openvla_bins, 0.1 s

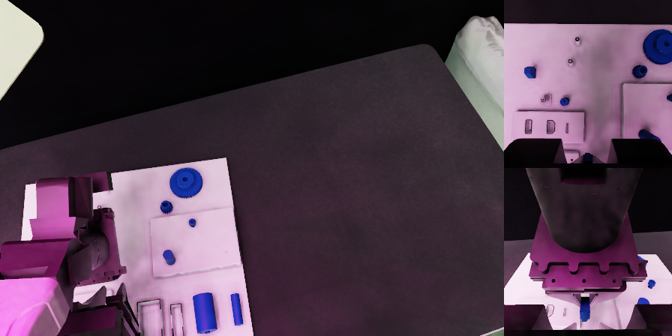R -213 192 682, -16 -73 66, 99 -15 8, 26. L -223 157 688, -9 5 100, 98 -15 9, 10. Camera 769, 1 -46 -89

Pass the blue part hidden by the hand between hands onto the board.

138 127 126 126 126 123 90 126 127 128 129 129 128 0
